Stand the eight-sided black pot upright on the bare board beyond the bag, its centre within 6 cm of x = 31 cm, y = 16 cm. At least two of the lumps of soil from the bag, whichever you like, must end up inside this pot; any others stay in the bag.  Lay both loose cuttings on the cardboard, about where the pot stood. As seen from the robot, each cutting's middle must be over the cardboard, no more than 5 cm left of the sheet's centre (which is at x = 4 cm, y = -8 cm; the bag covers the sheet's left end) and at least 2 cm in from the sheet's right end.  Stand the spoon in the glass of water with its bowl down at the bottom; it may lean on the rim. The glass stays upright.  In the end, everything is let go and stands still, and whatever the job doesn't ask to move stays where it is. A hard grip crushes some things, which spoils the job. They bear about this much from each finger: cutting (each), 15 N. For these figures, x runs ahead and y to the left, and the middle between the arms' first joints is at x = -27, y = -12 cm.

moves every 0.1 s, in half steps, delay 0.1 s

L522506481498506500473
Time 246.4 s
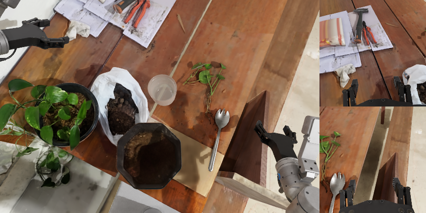C572 R581661289513560579598503481073e564649162 L430631347553560560575501433072e383626237

L545510462496510501473
L536508468498508500481
L538510467498508500500
L548512459496512501500
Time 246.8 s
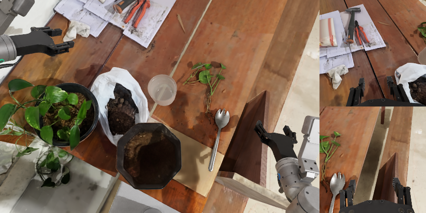C572 R581661289513560579598503481073e564649162 L437633341555561556571501429045e383627236

L555512453496514501500e493498487
L555514451496512501500e493496485
L552516450497512503500
L554516449495514503500
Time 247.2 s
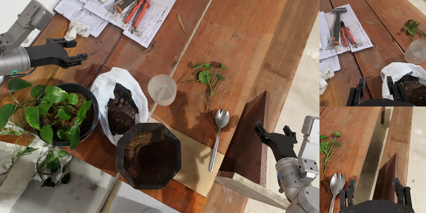C572 R581661289513560579598503481073e564649162 L448635331560563550564500423045e382627234

L557514451494514501500
L559514450496514501500
L557512453496512501500
L557512451496514501500e496494501
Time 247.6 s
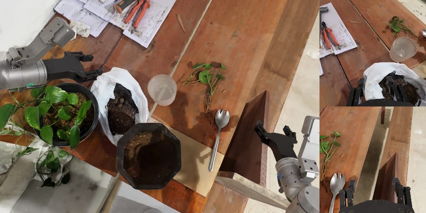C572 R581661289513560579598503481073e564649162 L459638322563565542557497418045e383628233

L559510452496514501500e493490504
L553514454497514503500
L555514451495516503500
L557512453495516503500
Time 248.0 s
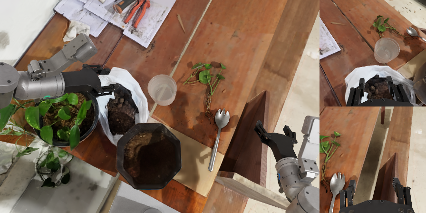C572 R581661289513560579598503481073e564649162 L470640312567567533549495413045e383627235

L558510455497516503500
L560510456495518503500e497480531
L560510456493518504500
L555512461495518505500
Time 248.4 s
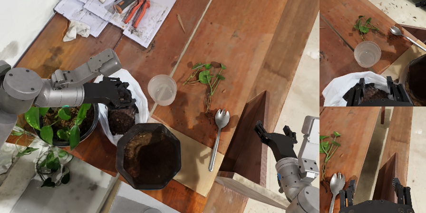C572 R581661289513560579598503481073e564649162 L483642303569569522538492408045e384625241

L555512459493522508500
L551510460492524510500e502450567
L537508473496520511500e505452560
L515510476499520516500
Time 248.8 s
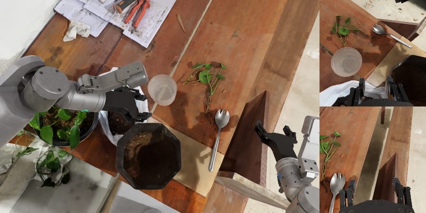C572 R581661289513560579598503481073e564649162 L492644295568573509526489404045e384619250

L500512473500522520500
L493508485501516516500
L492506490501512514500e500454527
L491506486499512515500e500454527
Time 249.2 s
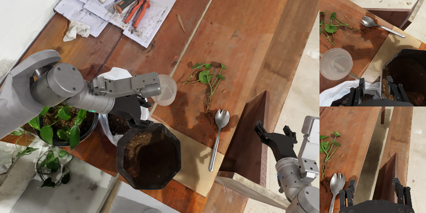C572 R581661289513560579598503481073e564649162 L493646290559581499513490401045e385609259

L492506490501512514500
L492504492503510512500
L493504495502506508500
L493504495501506506500
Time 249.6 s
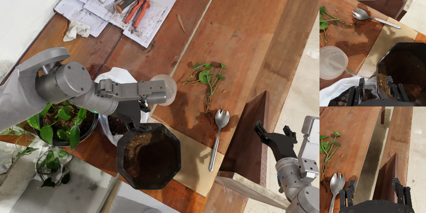C572 R581661289513560579598503481073e564649162 L492647288553585496507491401045e385603262

L494504491500508508500
L494504491500508510500
L495502495500506508500
L496502499
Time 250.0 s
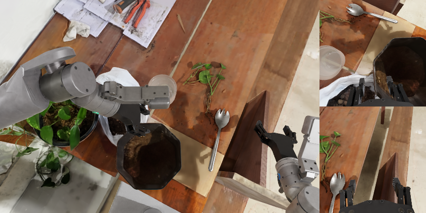C572 R581661289513560579598503481073e564649162 L491648286548587493502491400045e386599265

hold
hold
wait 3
L504514499
L508528498
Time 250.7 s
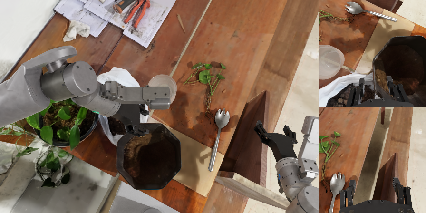C572 R581661289513560579598503481073e564649162 L490649286547588493502492400045e387598265

L511542495500504498500
L514548497
L509544496
L509536494e506496507
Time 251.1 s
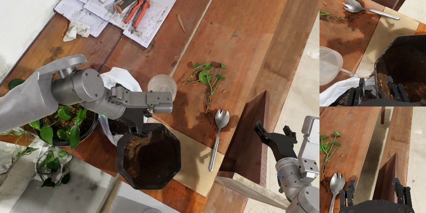C572 R581661289513560579598503481073e564649162 L492656286547588493500492400045e387600266

L505520497e504488507
L500506500
L500498502500502500460
L500500500500502500460
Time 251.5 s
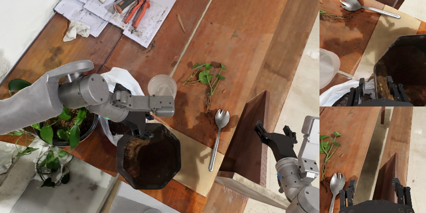C572 R581661289513560579598503481073e564649162 L493660285547588492499491400039e388600266

L500500502500500500467
L500500500500500500487
hold
hold
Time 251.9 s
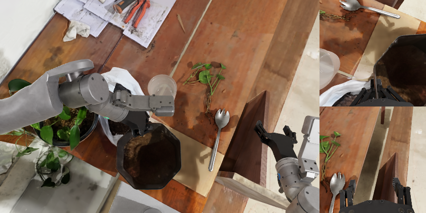C572 R581661289513560579598503481073e564649162 L493660285547588492499491400003e388599266

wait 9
L500484502
L500468502
L502458502
L507454496
L505470495
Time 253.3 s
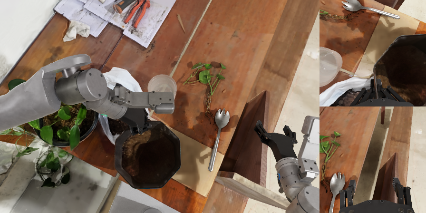C572 R581661289513560579598503481073e564649162 L493654286546588492500491400003e388598267

L505482497e498488502
L505490495
L505492497
L503494497
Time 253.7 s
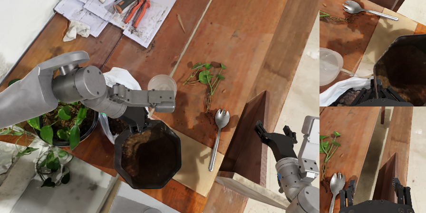C572 R581661289513560579598503481073e564649162 L493653286546588493500492400003e388597267

L503494495
L503494497
L503496497
hold
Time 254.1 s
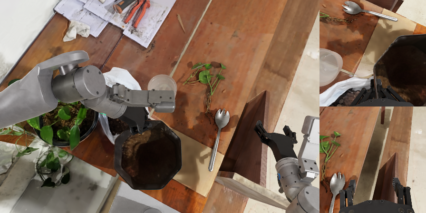C572 R581661289513560579598503481073e564649162 L493653286547588492499491400003e388596267

hold
hold
L501478524499494494498
L500458547495488489498
L498436574495480485498
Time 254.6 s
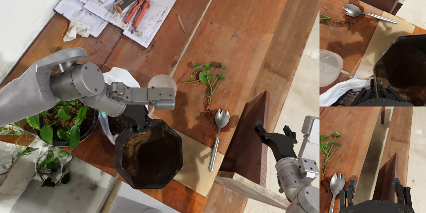C572 R581661289513560579598503481073e564649162 L494648289551586492502489401003e387596267

L496428585494476483498
L495424589494476481498
L494428593494476481498
L488450587493478487498e501480504
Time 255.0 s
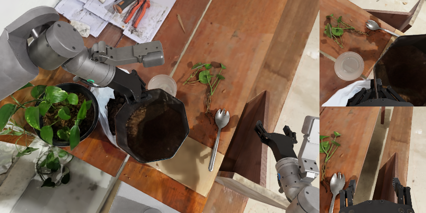C572 R581661289513560579598503481073e564649162 L493636303561579496514484402003e387594267

L482468578494478493498e503480505
L478480570495480497498
L477490571493480497498
L474496569494480499498
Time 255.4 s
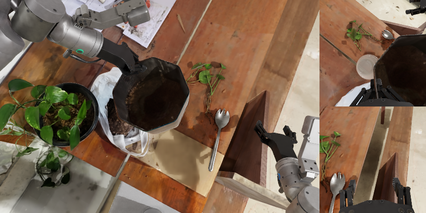C572 R581661289513560579598503481073e564649162 L489629320565576503529479407003e388591268

L472500570494480501497
L473498571494480501498
L472500570494482499497
L472500570494482499497e516480515
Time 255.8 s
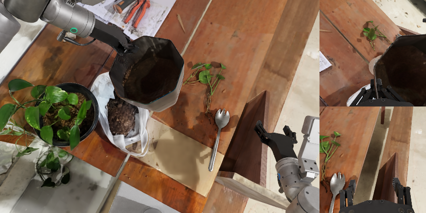C572 R581661289513560579598503481073e564649162 L484629333564576508540476411003e390590271

L472504570496484501498e516476517
L473504571498486502497
L470508570498486502497
L472512568500488502497
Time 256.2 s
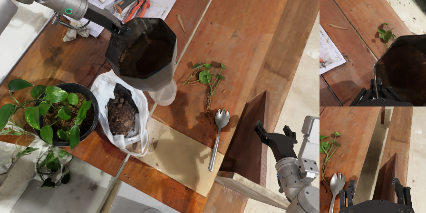C572 R581661289513560579598503481073e564649162 L478631348562577514550474417003e395587274

L471514566500492502497
L471518566501494504497
L469520564503494503497
L467524565503494503497
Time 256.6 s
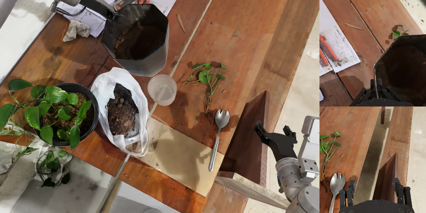C572 R581661289513560579598503481073e564649162 L472634362560578518554477419003e401586278

L466526561503496505497
L464536551502494510497
L459546540501494512497
L458550534501494514497
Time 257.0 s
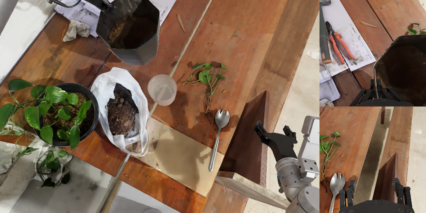C572 R581661289513560579598503481073e564649162 L466640371555581521557482420003e407586282

L458554525499494516497
L463552516499496515497
L467546509499496513497
L473536506498496511497
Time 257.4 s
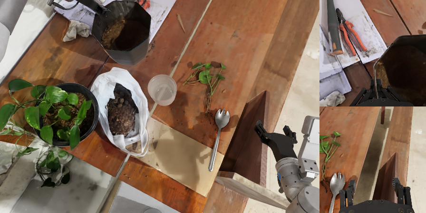C572 R581661289513560579598503481073e564649162 L458651376546586523562488422003e411587284

L479528505500498508497
L488524503
L492524502
L494522501
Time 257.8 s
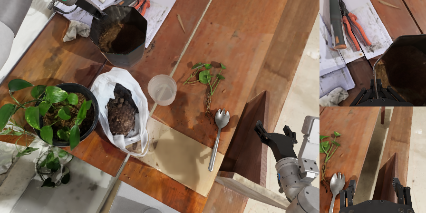C572 R581661289513560579598503481073e564649162 L456655377543587524562490422003e412588284

L496516501498498502497
L496510501
L498512500
L496516499
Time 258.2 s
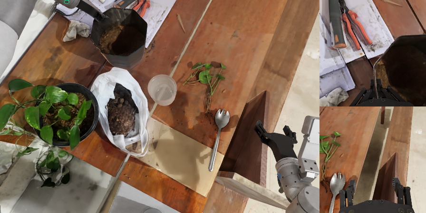C572 R581661289513560579598503481073e564649162 L455658377542588523563491423003e413590284

L496516499
L498508500
hold
hold
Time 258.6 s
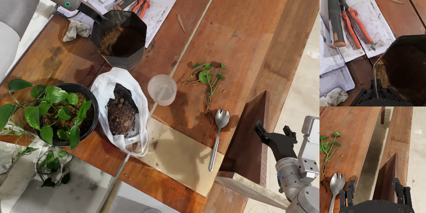C572 R581661289513560579598503481073e564649162 L455660377542588523563491423003e413590284

L500502500500500500537
L500502498500500500537
L496504499500500502529
L492506500500498502510
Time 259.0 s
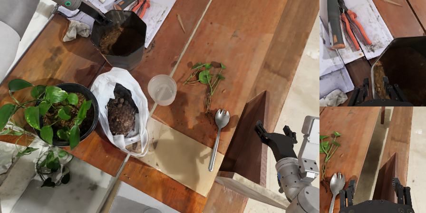C572 R581661289513560579598503481073e564649162 L456659377543587524562490423034e413590284

L492506500
L495504497
hold
hold
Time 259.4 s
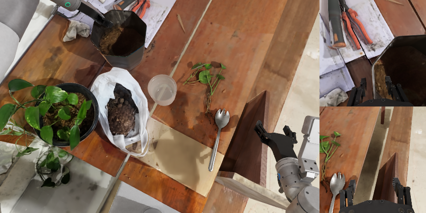C572 R581661289513560579598503481073e564649162 L455660377542588524563491423039e412591284

hold
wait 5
L479476498501494494500
L457452499501486487500
L465436481506482490481
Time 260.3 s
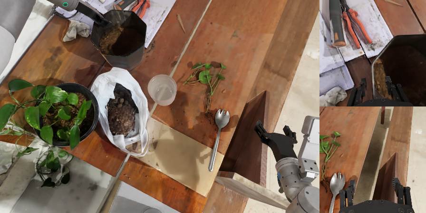C572 R581661289513560579598503481073e564649162 L451656376544586526567488426039e407590281

L497434460511484495481
L534454441511494502488
L546478441510498506500
L556490439508500508500
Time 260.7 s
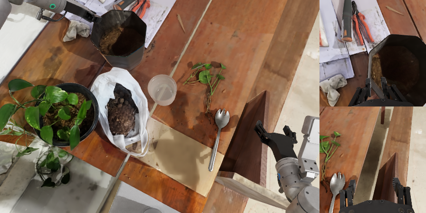C572 R581661289513560579598503481073e564649162 L454646368541584536573494432021e394591273

L533494462503500505500
L524498458501496506500
L519502445502488508500
L529504428502490508500
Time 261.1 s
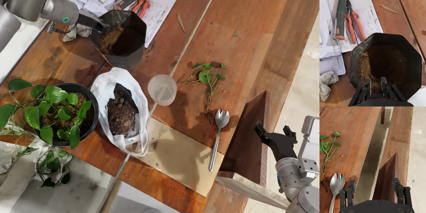C572 R581661289513560579598503481073e564649162 L459645360535585539576498435021e390593270

L517502457501496506500e485490489
L511506455501494506500e485482489
L504506444502484508500
L512510426498484511500
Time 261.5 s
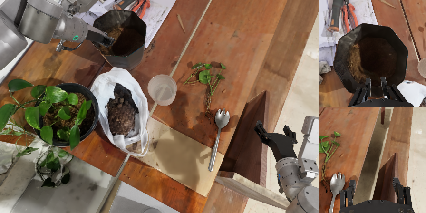C572 R581661289513560579598503481073e564649162 L462646349529586542581502442021e387593267

L509508455499492506500
L507508458499492504500
L502512442499482506500
L509516426497482507500
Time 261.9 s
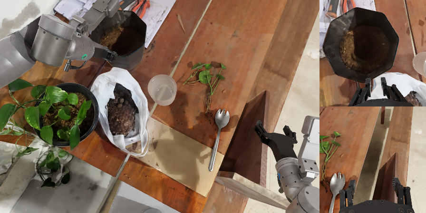C572 R581661289513560579598503481073e564649162 L463648336519588544587506452021e385593265

L506510454499490504500
L505512458498490502500
L506518443497482503500e500488502
L511526428497480503500e503490505
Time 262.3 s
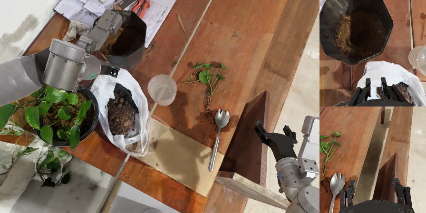C572 R581661289513560579598503481073e564649162 L464651325512589544592507462021e385592265

L507514458498490502500
L513522458497490497500
L514532452498480492500
L515542439496480491500
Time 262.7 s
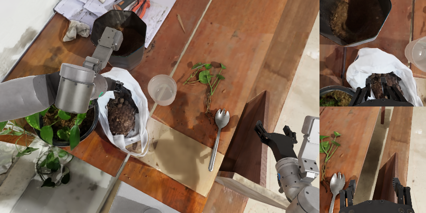C572 R581661289513560579598503481073e564649162 L466654317508589544596505471021e385592265

L517550447495478489500
L515552458497478488500
L513546464498484490500e503506503
L503540477501484496500e508504508
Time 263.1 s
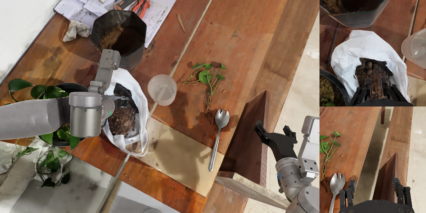C572 R581661289513560579598503481073e564649162 L469664307509589544599496488021e386595265

L494534491504482501500
L494532493502484502500
L497528495502488502500
L497520497502492502500
